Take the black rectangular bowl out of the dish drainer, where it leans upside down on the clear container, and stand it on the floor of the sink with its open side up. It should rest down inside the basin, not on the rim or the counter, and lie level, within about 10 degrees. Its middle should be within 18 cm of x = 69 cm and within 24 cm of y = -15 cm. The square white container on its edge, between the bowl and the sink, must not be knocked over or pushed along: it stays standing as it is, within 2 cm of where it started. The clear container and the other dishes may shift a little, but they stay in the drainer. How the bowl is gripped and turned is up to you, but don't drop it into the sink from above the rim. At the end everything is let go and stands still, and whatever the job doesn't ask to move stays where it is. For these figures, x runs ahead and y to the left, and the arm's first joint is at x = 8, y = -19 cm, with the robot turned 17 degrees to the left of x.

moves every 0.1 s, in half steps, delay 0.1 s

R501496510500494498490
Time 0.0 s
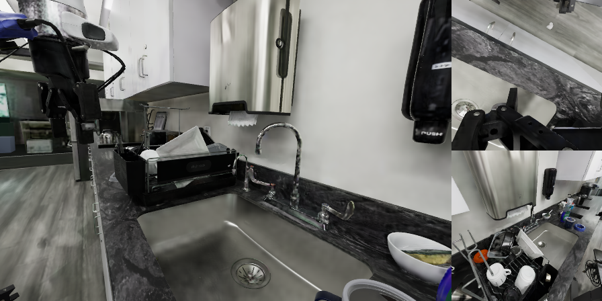C509 R430513339498600507410495543088e374422232

R504492520499490494490
R510482547500476486493
R517472572499462480500
R527464603498446470500
R534460625497436464500
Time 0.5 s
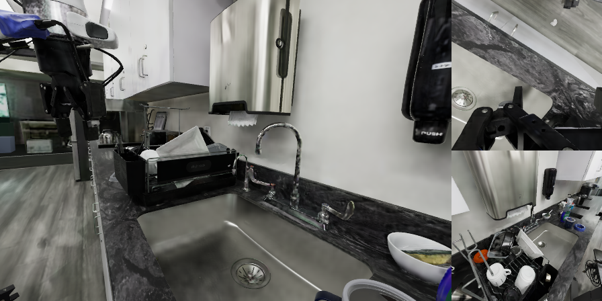C509 R431511346504600508405502530079e376420236

R538462640497430460500
R537464649495426460500
R537468653495424460500
R538468655495424460500
R538472657495424460500
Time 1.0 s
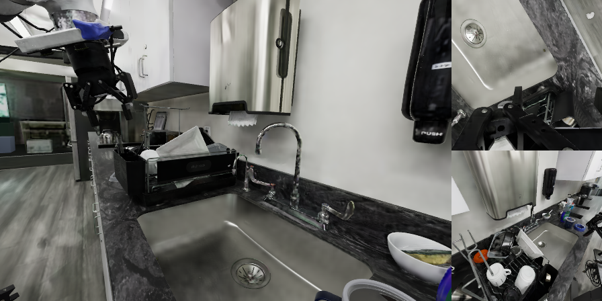C509 R436504370525596514404527487079e383414250

R538474658495424460500
R538476660495424458500
R537478663495424458500
R537482665497424460500
R537486667497424460500
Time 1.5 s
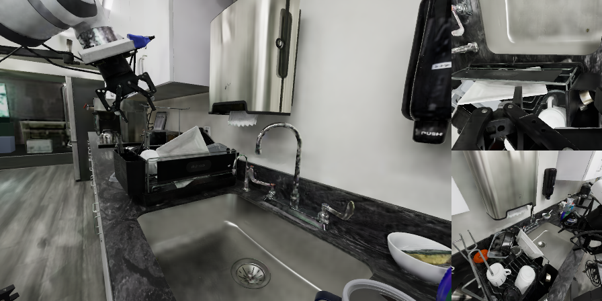C509 R442500397539588528430548447079e391412267

R538490671497426460500
R542494672497428460500
R542500670497430462500
R543504668497434462500
R539508650498444468500
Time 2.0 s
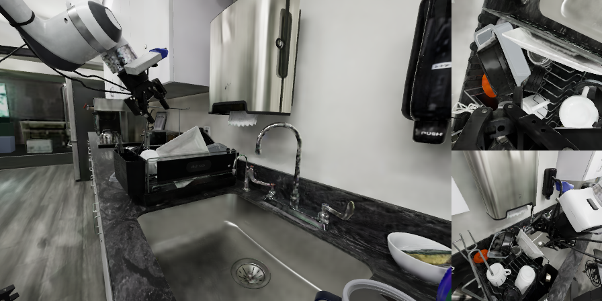C509 R446499425542579545472559424079e399413286

R537510636500452472500
R530506607501464480500
R527502583502472484500
R519496554500482488500
R514490534501488492500
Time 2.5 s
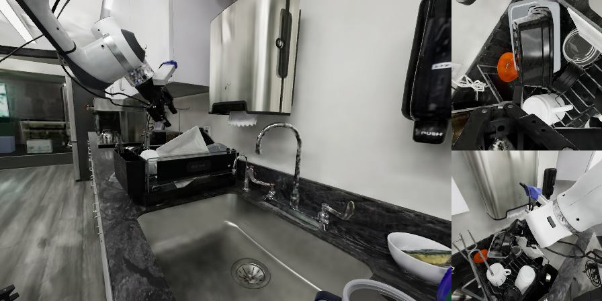C509 R450503442540575553495560420079e406418299

R511488521501492494500
R510486515503494496500
R507488511503496496500
R507490511501496496500
R507494509
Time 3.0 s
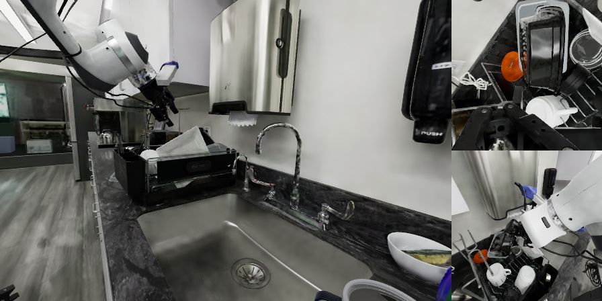C509 R450502443540574554498560420079e407419301

R507496507
R504500503
hold
hold
hold
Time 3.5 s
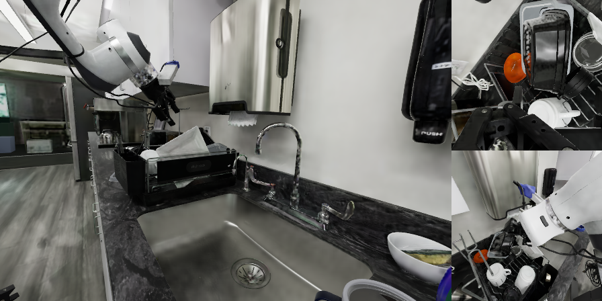C509 R451501444541573555500560420079e407420302

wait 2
R499510508
R500520516
R505548538
R509574559
R517588570
R522592576504504503500
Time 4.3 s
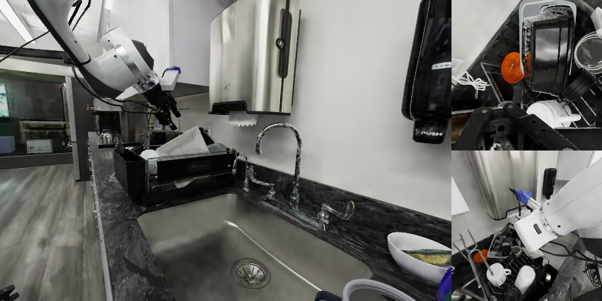C509 R453509449541573555502559419079e410423307

R523576570504504503500
R524558562504504501500
R520540550504504501500
R515526542504504501500
R508514529504504501460
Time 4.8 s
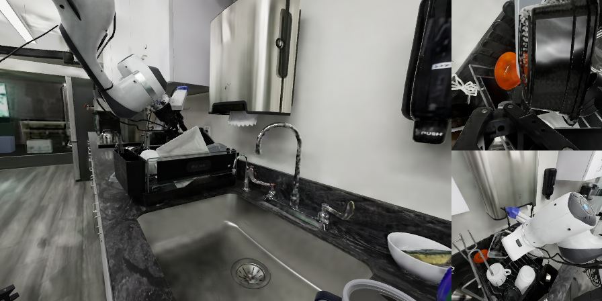C509 R457521458540574555502559419079e414431318

R502504520504504501460
R500500512504504501460
R497496506504504501460
R496498502502506502460
R496502500502506502460
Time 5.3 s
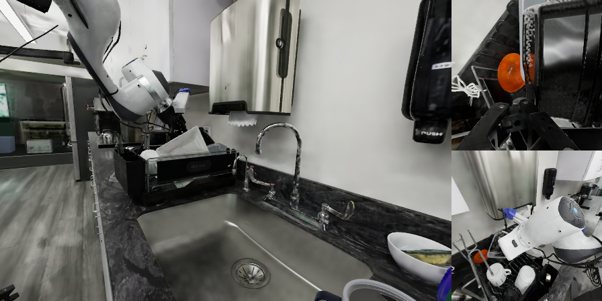C509 R458522460540573556502560420056e415433320

R496502500502504502460
R498502498500504502460
hold
hold
hold
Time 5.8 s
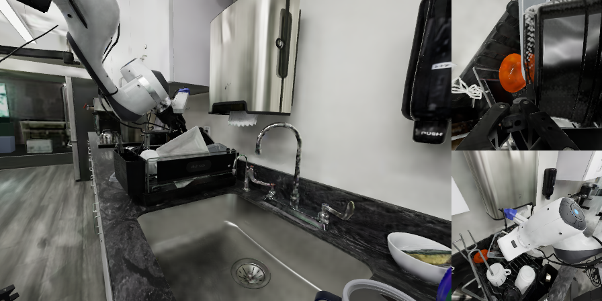C509 R458522461540573556500561421055e415433321

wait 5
R500490496494498499490
R500478496490498497490
R493452489481494496490
R488426481475488495490
R472394467471484496490
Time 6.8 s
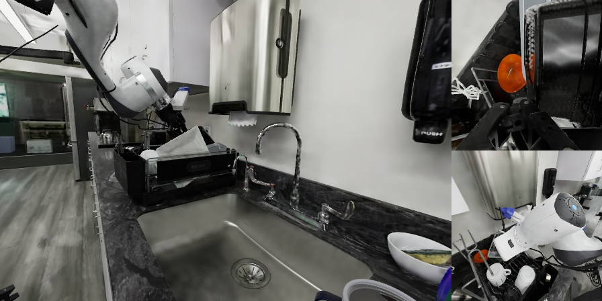C509 R457519461541576551500556417055e414432319

R456370453471484496490
R434360438475484497490
R416358426479484497490
R411374418486488498490
R412394412490490499490
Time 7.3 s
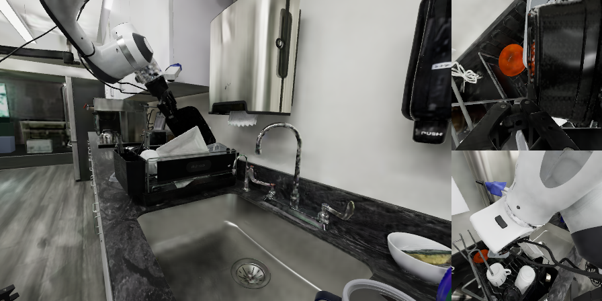C509 R445495454539582542506544410054e409424310

R432424422494492501490
R449448434496492500490
R474472451496494500490
R490488465496494499490
R497496476498494498490
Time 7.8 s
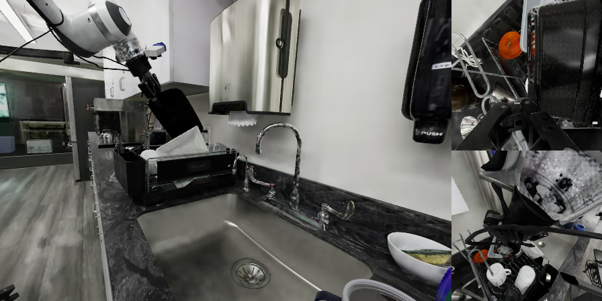C509 R436485445538583541506542410054e403418301

R498496482498494500490
R498494486498494500490
R500490486500494500490
R500490488
R501492490
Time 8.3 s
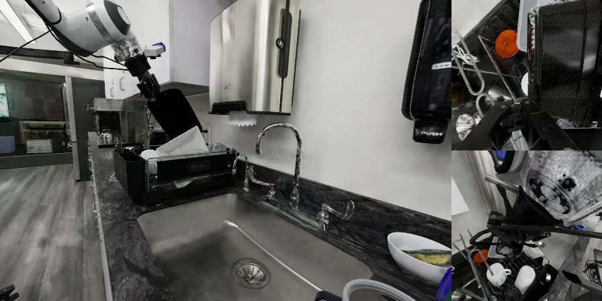C509 R436486444537583541508541409054e403418299

R498494496
hold
R497502506
R499504506
R501502506
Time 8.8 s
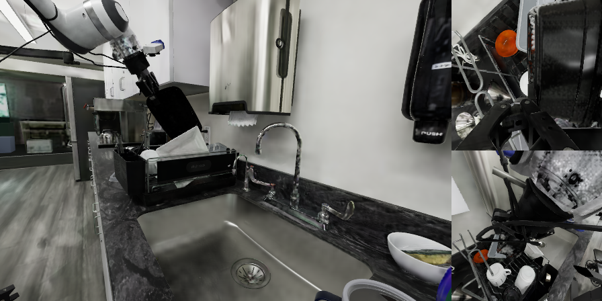C509 R435485442537583542509541409054e402417297

R501502506
R501500506
R500500504
R500500504
R500500504
R500500504
R499486494500500498490
R500472484500498498490
R501442458500494496490
R504414433497492494490
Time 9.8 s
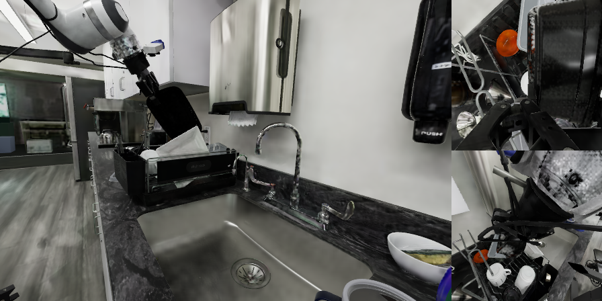C509 R435483442536583543510542410054e401416295

R514394389489488491490
R524388352480486488490
R545420325466482486490
R561454315456482485490
R579506323446480487490
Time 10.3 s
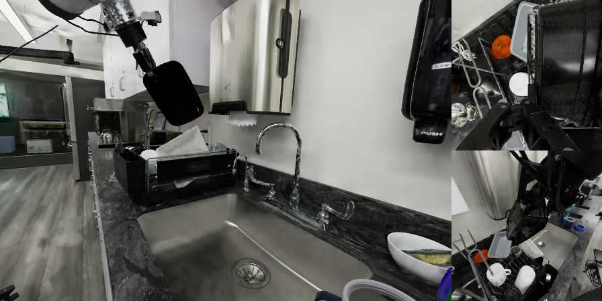C509 R441465422537585537522530407054e395412283

R587544340440480487490
R591574360438480490490
R595588373436480490490
R598594383436480488490
R603596390435478484490
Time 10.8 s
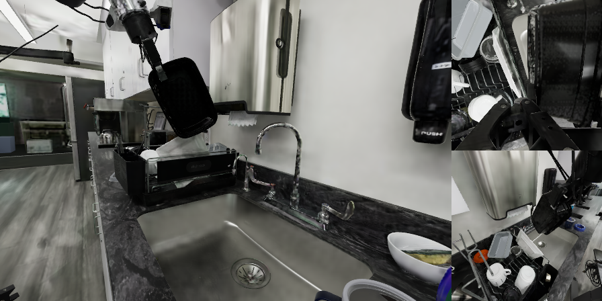C509 R457476397540591509535494407054e395412277

R604602398435478484490
R605606402437478484490
R607612406440478485490
R608614410442478485490
R608618412444480485490
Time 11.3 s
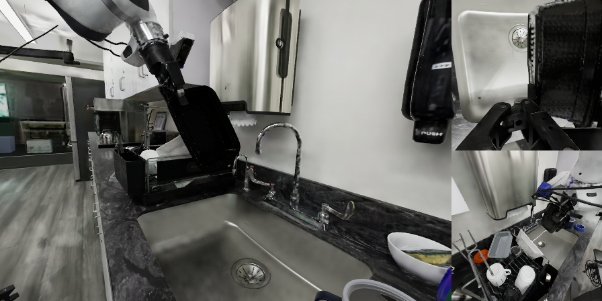C509 R476498380547587482546459422054e401413284

R606620416446480485490
R605624424450480486490
R606628430454480488490
R607636436460480489490
R605640440462480489490
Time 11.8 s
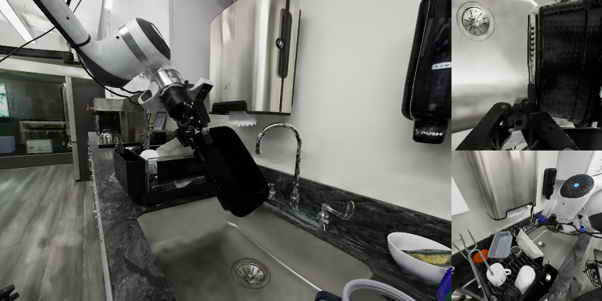C509 R493523365554575463551435444054e411418295

R600648447467482490490
R593652454470484490490
R584658465478488489490
R579660474482490488490
R569646487488494487490
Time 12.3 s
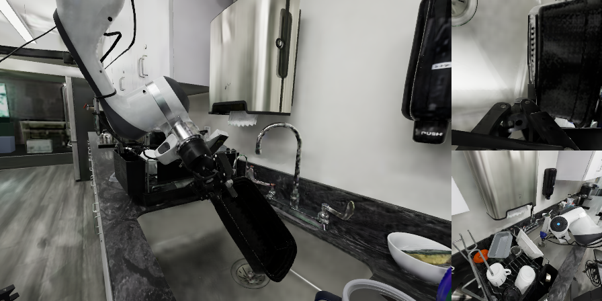C509 R507554354559567455555426462054e424428308

R562634498490494487490
R553608507495496489490
R548586512499496488490
R542560513500496488490
R538542513500496488490
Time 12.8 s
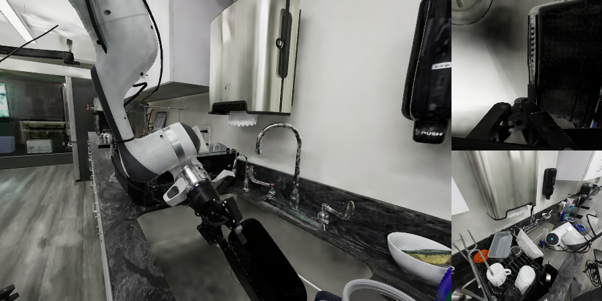C509 R512577351560565452555424466054e433441318

R532524512500496488490
R528512513500496488490
R526512511501496490514
R523520507501496490514
R521540507501496490514
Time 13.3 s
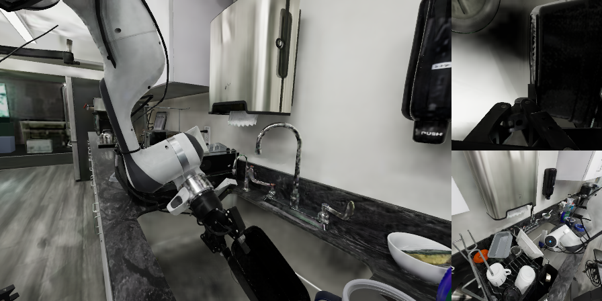C509 R514581352560564452555424466061e436446321

R521560505501496490506
R521572509501496490500
R520576512500496488500
R520572516500496488500
R518566518500496488500
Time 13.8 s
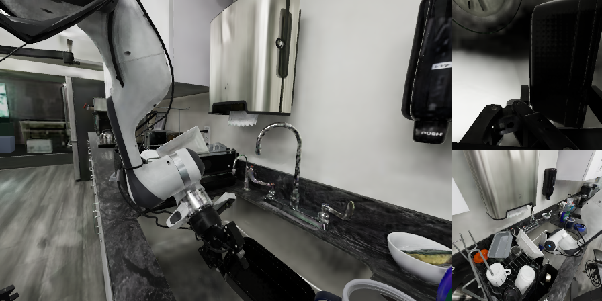C509 R512594351559565452555424465066e439453324

R521548520500496488500
R523532519500496488500
R524514517500494488500
R526500515500494488500
R524492513500494488500
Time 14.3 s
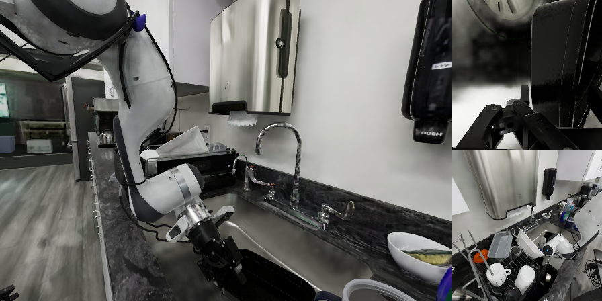C509 R512602352559565452555424466066e440460328

R524490511500494488500
R523490509500494488500
R521490509500494488500
R517492506501496490500
R511496505501498494500
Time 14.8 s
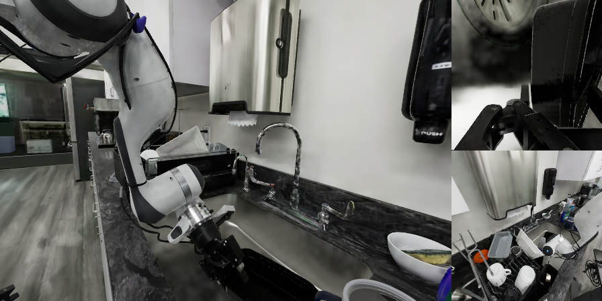C509 R514601353563562453552422466066e440460328

R504500503
R502500502
hold
R491500505502500504500
R477502513505500507500
R455494528510500517500
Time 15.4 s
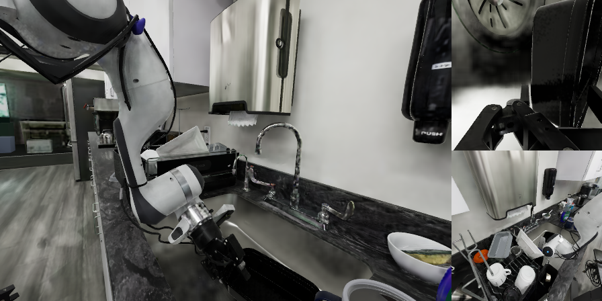C509 R515601355564562455552422466066e439460328

R432482539515502526500
R426436537518502532522
R427390527519504536522
R445344509514502532519
R457318493509502527509
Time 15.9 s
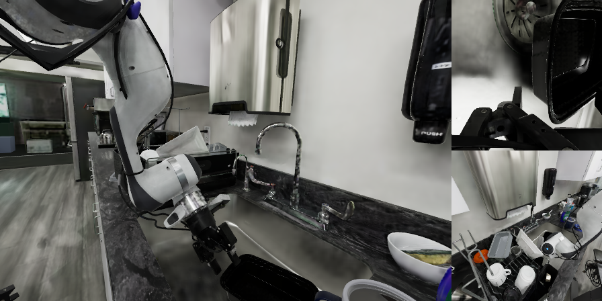C509 R507593364555574462561433458089e437452324

R465318480505500522500
R465332474502500518500
R464370468498500514500
R464404466495500511500
R464444468493500509500
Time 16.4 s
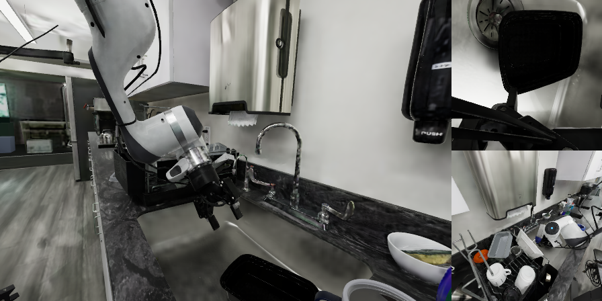C509 R507565366551579466564438454089e432435312

R466472470493500509500
R470488473493500511500
R475492475493502511500
R477490477495502511500
R477488479495502509500
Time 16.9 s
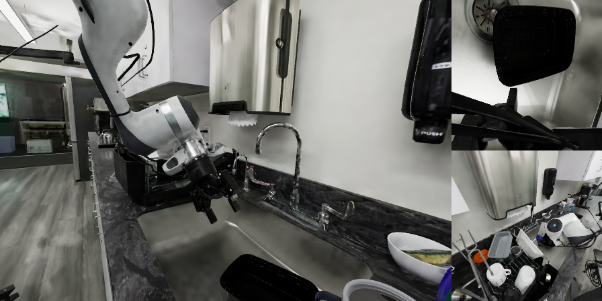C509 R505563364550579465565439455089e429431309

R482488482495500507500
R486488488
R491492493
R498496498
hold
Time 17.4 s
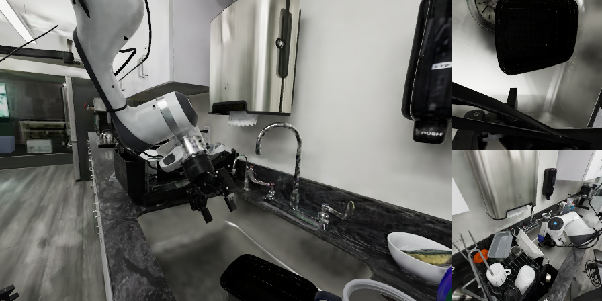C509 R502561362548580464567440456089e429430308

R502504502
R502504502
R502504502
R502504502
R502504502
R502504504
R502504504
R502504504
R502504504
R502504504
R502502504
R502502504
R502500504
R504500503
R502500504
hold
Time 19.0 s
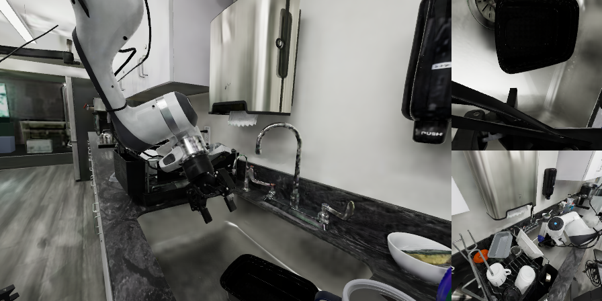C509 R502562362548580463567440457089e429430308

hold
hold
hold
hold
hold
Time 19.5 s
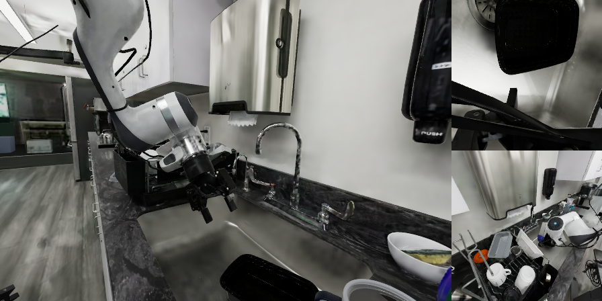C509 R502562362548580463567440457089e429430308

done
